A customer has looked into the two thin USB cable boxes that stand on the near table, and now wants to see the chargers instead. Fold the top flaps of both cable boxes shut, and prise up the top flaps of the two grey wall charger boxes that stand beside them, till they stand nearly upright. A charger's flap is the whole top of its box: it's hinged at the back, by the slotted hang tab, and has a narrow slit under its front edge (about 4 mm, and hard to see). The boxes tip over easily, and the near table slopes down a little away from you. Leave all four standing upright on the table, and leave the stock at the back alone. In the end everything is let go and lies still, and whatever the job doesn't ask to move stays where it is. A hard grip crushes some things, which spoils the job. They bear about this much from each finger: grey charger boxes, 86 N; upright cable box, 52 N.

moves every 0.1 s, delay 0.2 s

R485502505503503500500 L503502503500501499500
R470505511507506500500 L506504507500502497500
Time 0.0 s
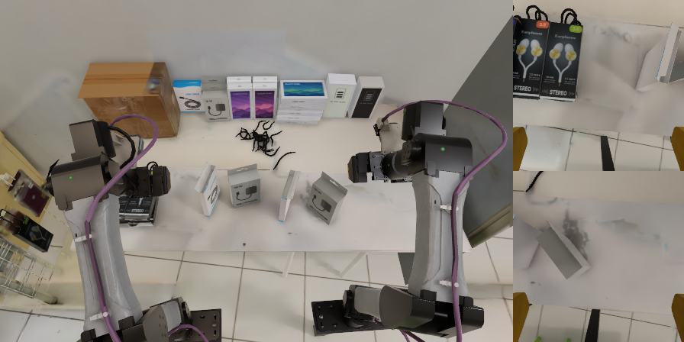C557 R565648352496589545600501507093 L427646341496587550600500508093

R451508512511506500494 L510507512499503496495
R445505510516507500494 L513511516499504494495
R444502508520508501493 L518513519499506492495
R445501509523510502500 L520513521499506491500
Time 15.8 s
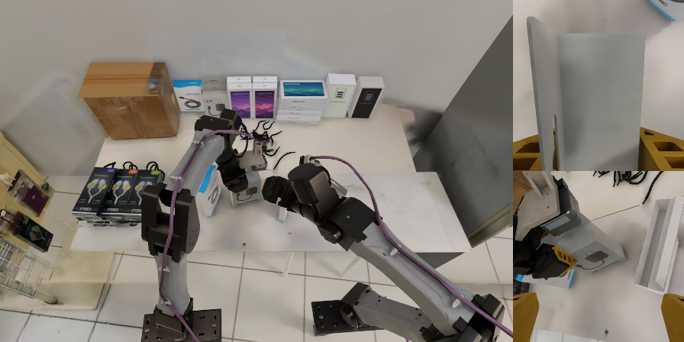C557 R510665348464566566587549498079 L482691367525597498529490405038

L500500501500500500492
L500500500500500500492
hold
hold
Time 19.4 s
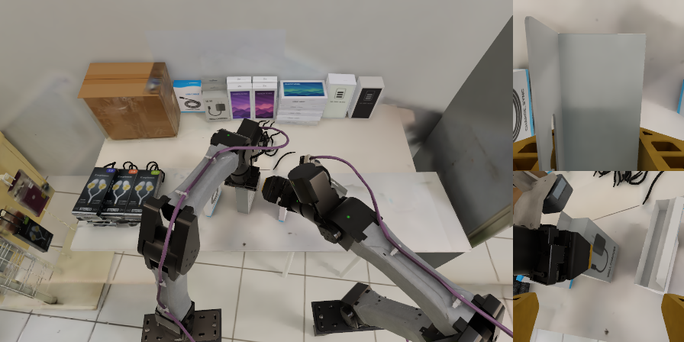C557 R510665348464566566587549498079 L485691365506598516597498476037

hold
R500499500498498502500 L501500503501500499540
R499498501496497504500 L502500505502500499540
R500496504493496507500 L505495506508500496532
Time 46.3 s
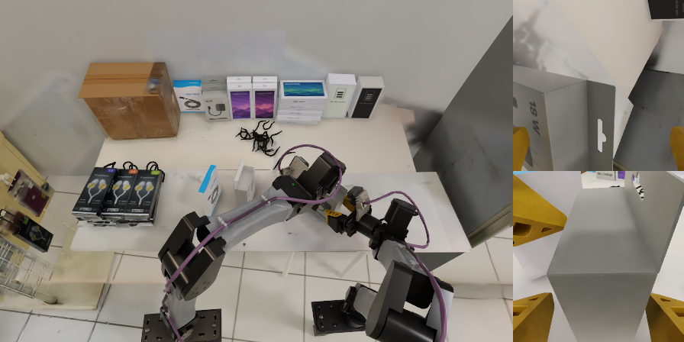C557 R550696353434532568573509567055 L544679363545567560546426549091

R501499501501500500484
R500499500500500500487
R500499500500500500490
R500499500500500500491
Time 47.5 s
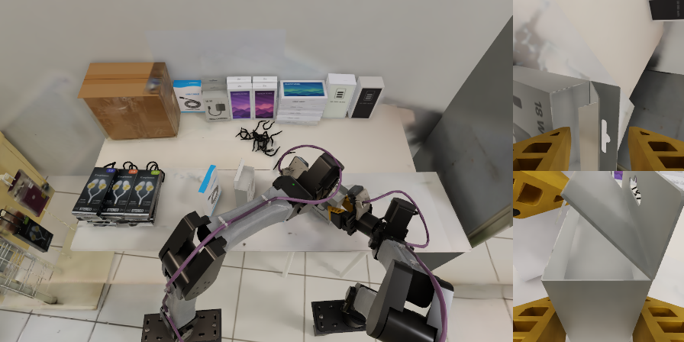C557 R550696354435532569574507567036 L544679363544567560547426549034

hold
L503496502493500491500
L505494505486499481500
L506490507487498480500
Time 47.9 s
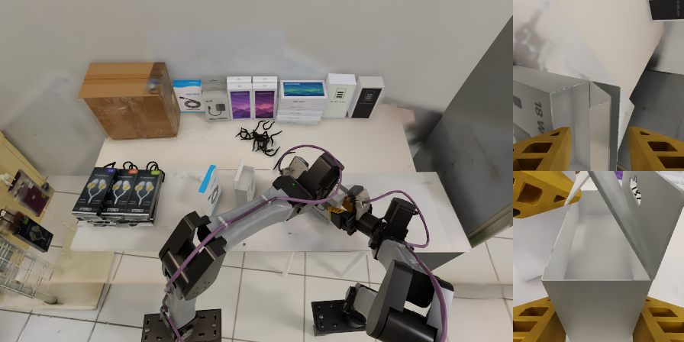C557 R550696354435532569574507567036 L544679363544567559547426549034

L506487509493497483500
L510484507498498487500
L512483506501499488500
L510485506501499491500
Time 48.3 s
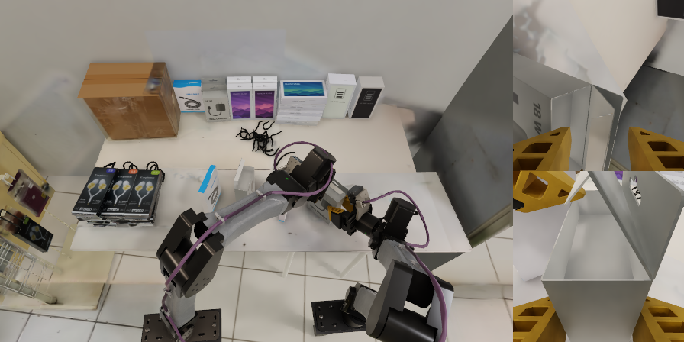C557 R550696354435532569574507567036 L544679364551567553537427557034

L508487506501499492500
L506489505501499494500
L505489505501499494500
L505489506501499494500
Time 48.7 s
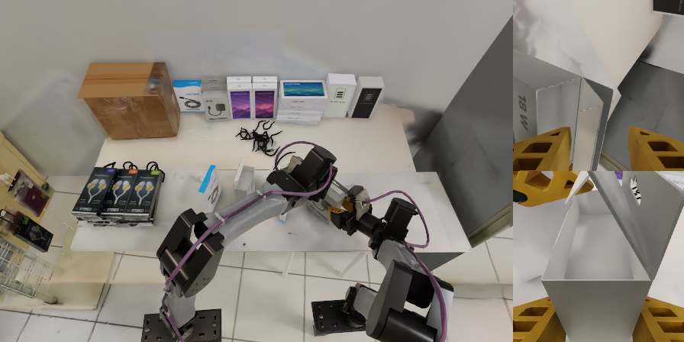C557 R550696354435532569574508566036 L545678364554566553534426557034

L505489506501499494500
L504490505502499495500
L502492505501499496500
L501494504
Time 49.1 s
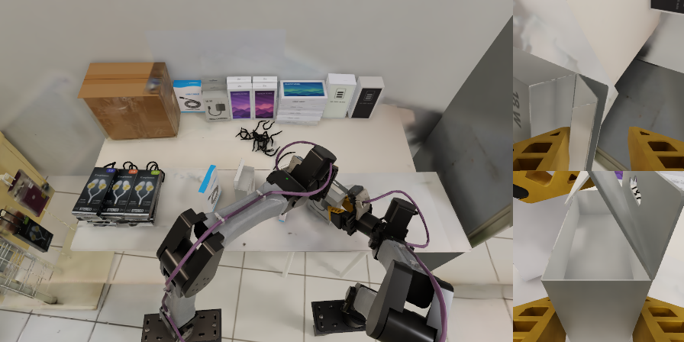C557 R550696354435532569574508566036 L546677364556564553532425557034

L500496503
L500497501
L501498500
hold
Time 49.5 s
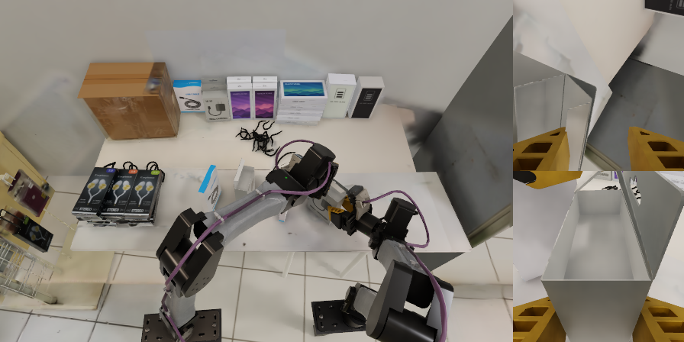C557 R550696354435532569574508566036 L546676366557562554530423557034

hold
hold
hold
hold
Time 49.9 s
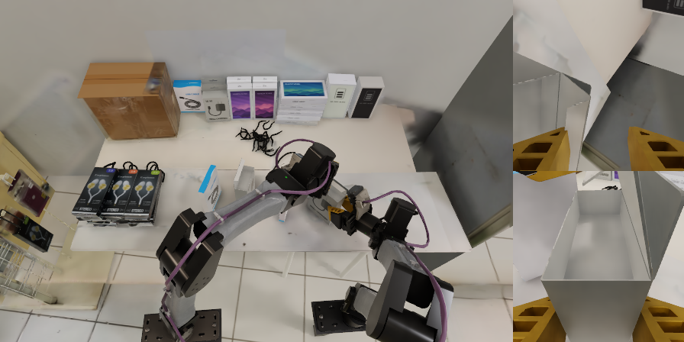C557 R550696354435532569574508566036 L547675366557562554529423557034

L503502500506506507500
L506503500512512512500
L507504502511511512500
L506506501508508509500
L504506501505505506500
L502506500503503505500
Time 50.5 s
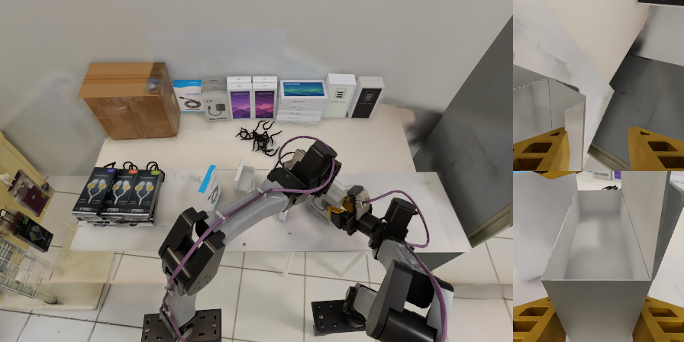C557 R550696354435532569574508566036 L548675367558561554537421549034

L501504500502502504500
L501503499502502503500
L501503498501501503500
L501504498501501503500
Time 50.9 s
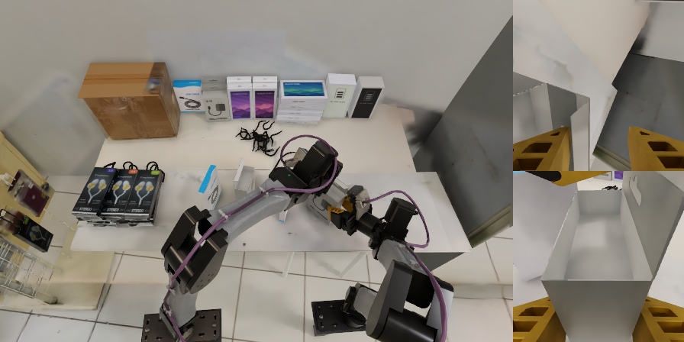C557 R550696354435532569574508566036 L549675368558561554540421547034

L500504499
L499504499
L499503499
L499503499
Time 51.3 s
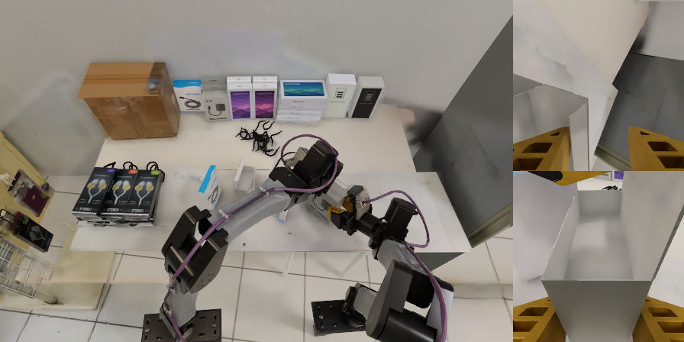C557 R550696354435532569574508566036 L549676368558561554541421545034

L500503498
L500502498
L500502498
hold
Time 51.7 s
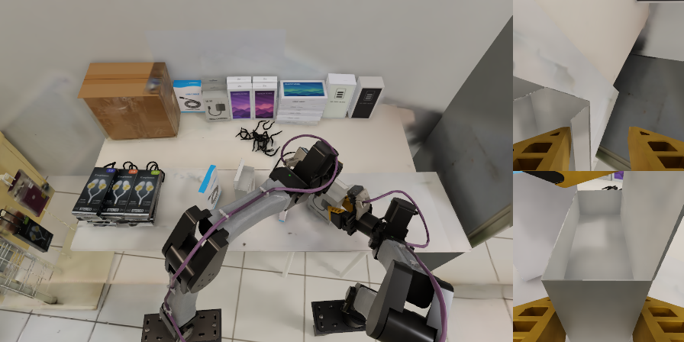C557 R550696354435532569574508566036 L548676368557562555542421545034

hold
hold
hold
L495497495499500500518
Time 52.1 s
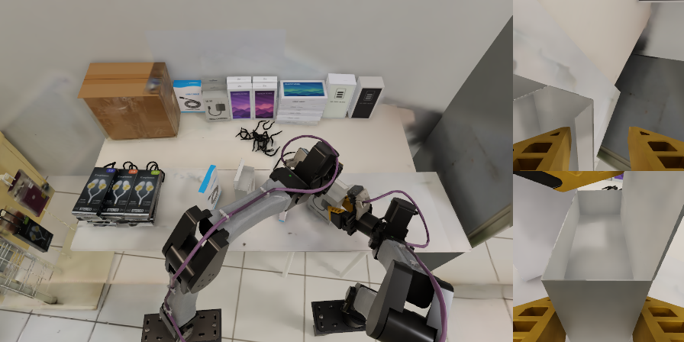C557 R550696354435532569574508566036 L548676367556562555543422545034

L490494491499500501518
L481482483499500501527
L473469477499500501518
R499500499500499500540 L469460473500500499513
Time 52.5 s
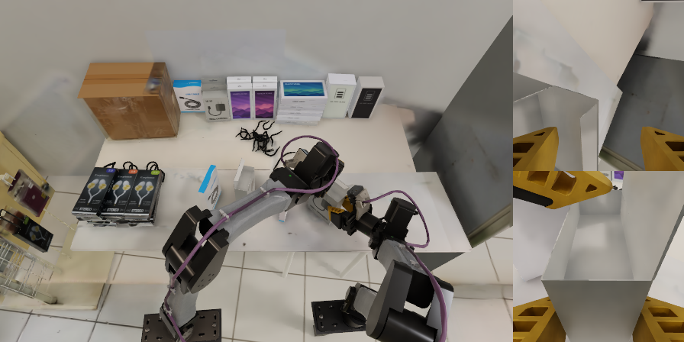C557 R550696354435532569574508566036 L548677367556563554544423546055

R499501498500499501540 L470456474502500498500
R498503493498498501533 L471465476501500498505
R497506486496497502509 L473476478
R501505472496495502500 L476484481
